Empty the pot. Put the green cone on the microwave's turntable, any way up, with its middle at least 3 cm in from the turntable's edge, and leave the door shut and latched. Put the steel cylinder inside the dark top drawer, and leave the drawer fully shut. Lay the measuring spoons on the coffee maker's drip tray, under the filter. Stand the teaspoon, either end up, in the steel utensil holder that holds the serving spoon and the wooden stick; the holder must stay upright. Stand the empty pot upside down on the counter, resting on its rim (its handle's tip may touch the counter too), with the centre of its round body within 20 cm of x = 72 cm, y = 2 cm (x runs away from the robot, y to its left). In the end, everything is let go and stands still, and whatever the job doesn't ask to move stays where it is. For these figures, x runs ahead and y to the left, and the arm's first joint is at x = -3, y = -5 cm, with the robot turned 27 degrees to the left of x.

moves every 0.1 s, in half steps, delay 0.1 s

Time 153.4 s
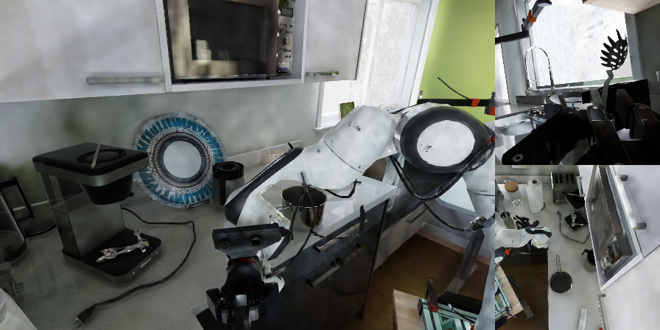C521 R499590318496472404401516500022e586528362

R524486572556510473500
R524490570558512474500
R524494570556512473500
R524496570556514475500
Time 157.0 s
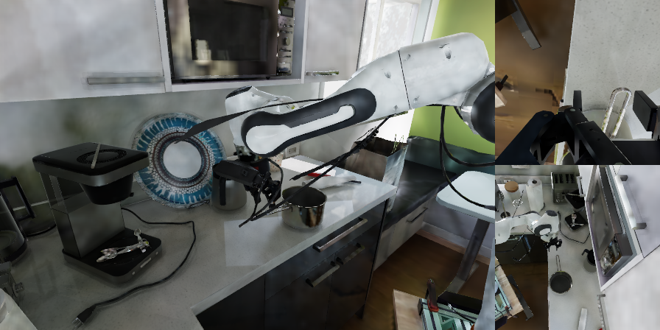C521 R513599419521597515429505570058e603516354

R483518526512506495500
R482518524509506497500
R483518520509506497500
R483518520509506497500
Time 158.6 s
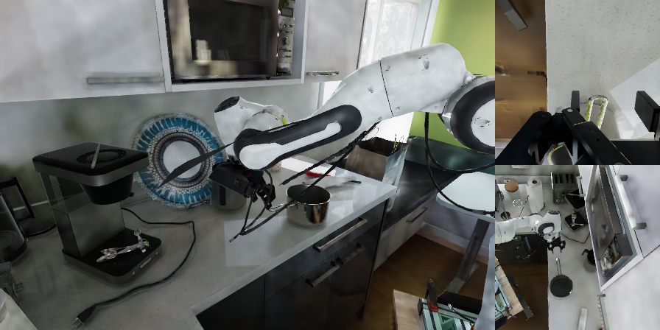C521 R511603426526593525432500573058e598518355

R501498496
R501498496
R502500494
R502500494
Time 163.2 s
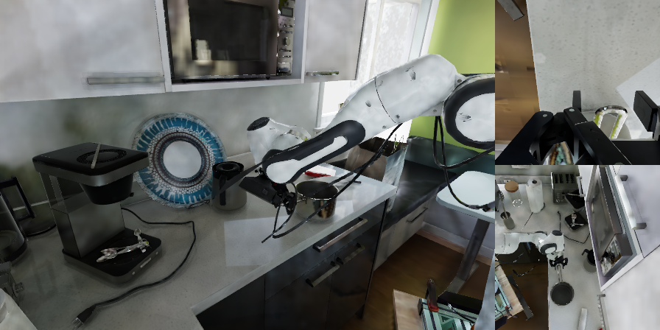C521 R531619445527593523434500575048e602518360

R499498489500498500460
R500496492500498500460
R502496492500500500464
R502496492500500500472
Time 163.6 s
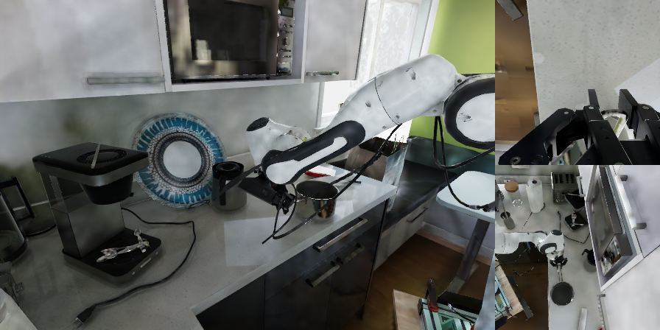C521 R530619445527593524433500574028e602518360

R502496492500500500472
R502496492500500500472
R502496492
R502496494
R502496494
R501496496
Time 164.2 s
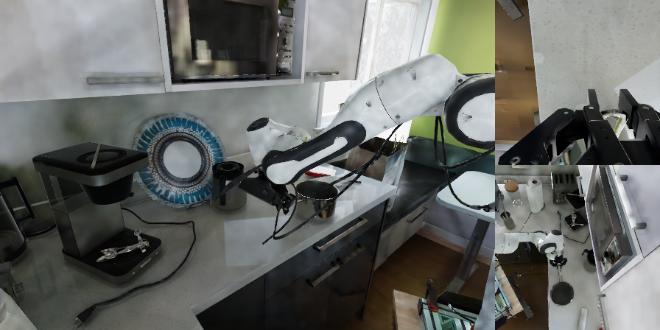C521 R530619444527593524433501574028e602517359

R501496498
hold
R503478503
R506460506
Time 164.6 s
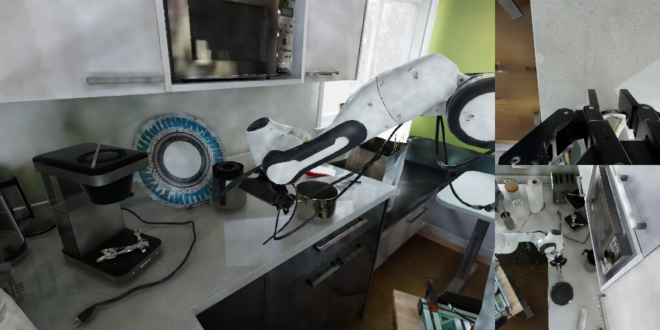C521 R530619444527593524433500574028e603517359

R513428512503500497490
R517402518504500493490
R522378524507500490490
R521366527510502486490
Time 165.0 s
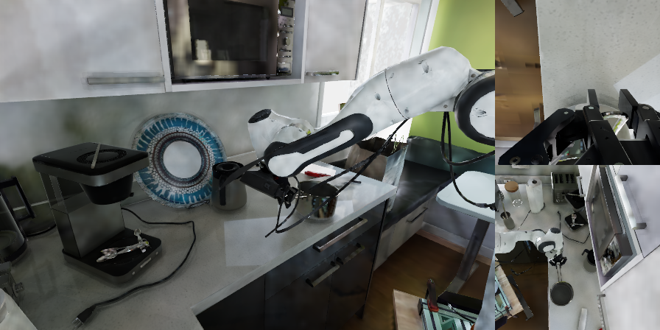C521 R533609445528593526433500574028e606515357

R518362529511502485490
R516364530511502485490
R514366529511502485490
R513366531511502485490
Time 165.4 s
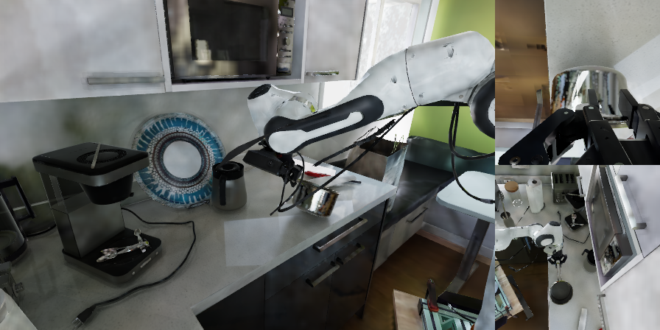C521 R537589447534589531434499575028e608514355

R504374526509502486490
R496380520508500488490
R474404504505500489490
R455424490505500491490
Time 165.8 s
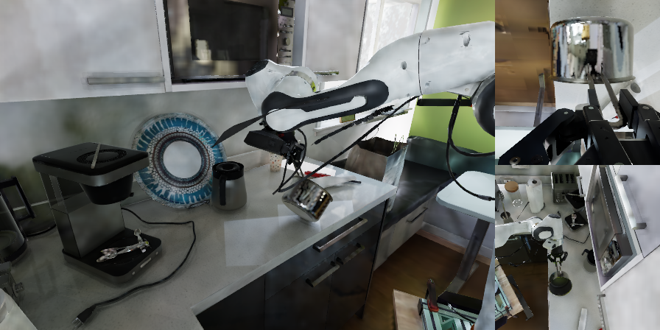C521 R538573448538586534434499575028e608514354

R432450477502500492490
R416468468
R427478479
R425484479
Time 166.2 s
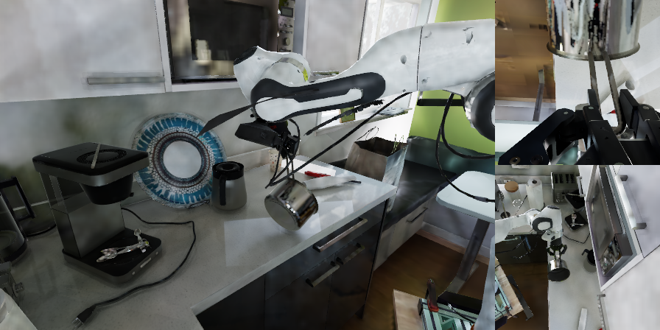C521 R530569441539585534432501574028e604515354

R422484476502506501490
R433484481502506501490
R425484473501506503490
R419484464499506502490
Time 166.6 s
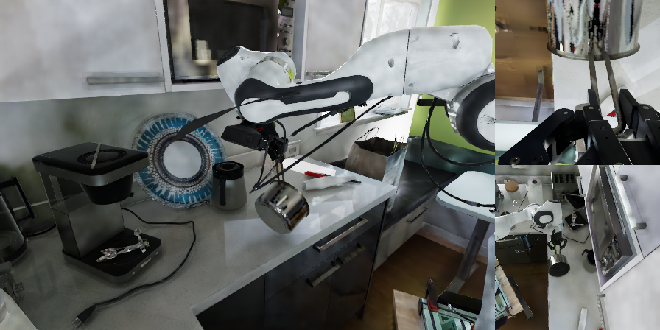C521 R522568436539585535432501574028e598518355

R430486470499506502490
R425488466499506502490
R427490467499506502490
R428490467497506503490
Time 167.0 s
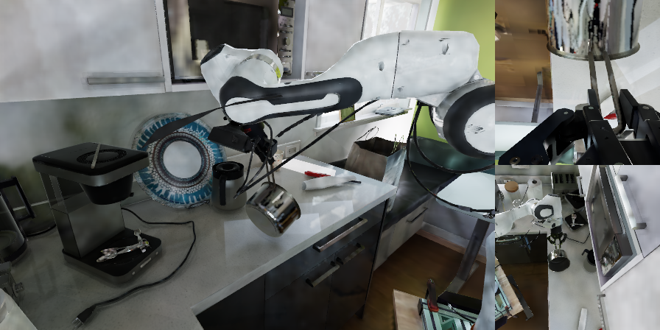C521 R513568430539585536432500573028e593521355

R444490478497506503490
R449492482497508503490
R454492486497508503490
R457492484497508503490
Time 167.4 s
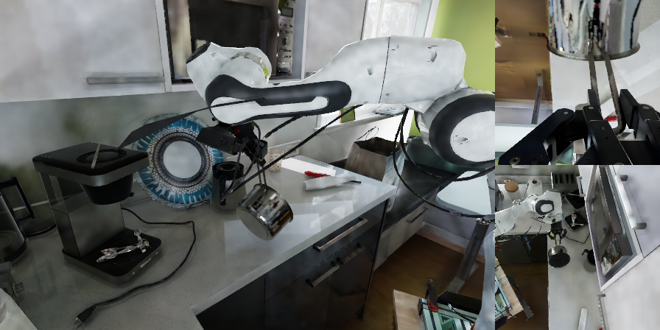C521 R507567427539585535432501574028e588524355

R459494485497506503490
R460494486497506503490
R464494487497506503490
R466494487497506503490
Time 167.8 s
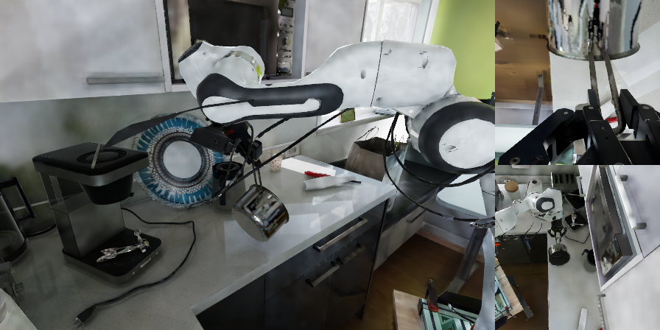C521 R504567425539585535432501574028e585526356

R467494486499506504490
R471496487499506504490
R474496490497506503490
R481496494497506503490
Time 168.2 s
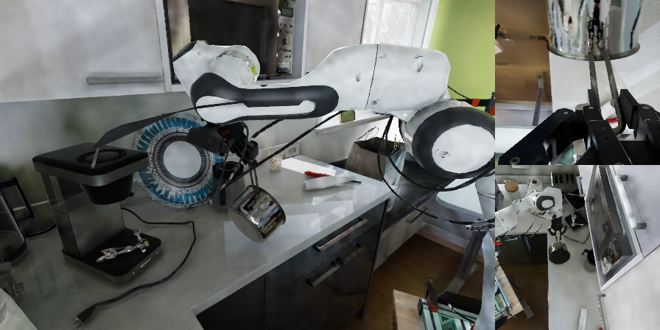C521 R501567423539585535433500574028e583528356

R484496497497506503490
R485496500497504503490
R486496498497504503490
R485494500
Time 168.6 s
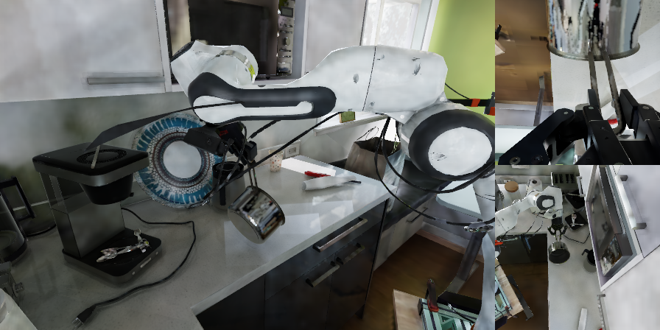C521 R501568422540585534433502574028e581529356

R487490502
R489484503
R493484502
R497486501
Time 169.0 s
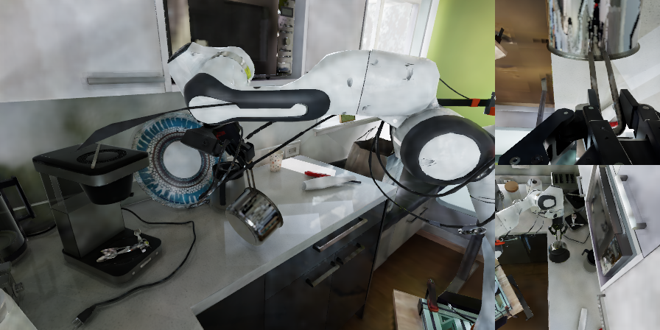C521 R499567422539586533434501575028e579531357

R502494501
R504500501
R504504501
R504504501
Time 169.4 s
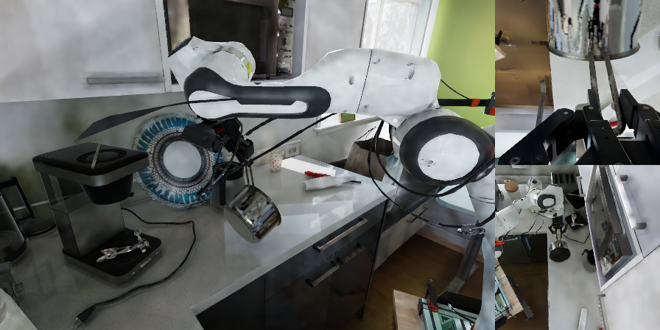C521 R499566423538586533434500575028e579531357

R504504501
R502504501
hold
hold
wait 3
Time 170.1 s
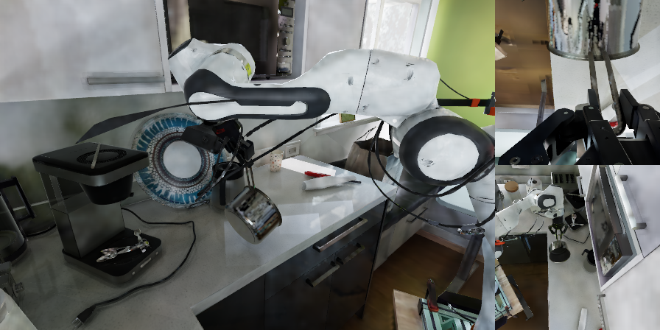C521 R499567422539586533434501575028e580531357

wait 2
R505514506496500507490
R508530509489500515490
R521538519486500519490
R538536526486502519490
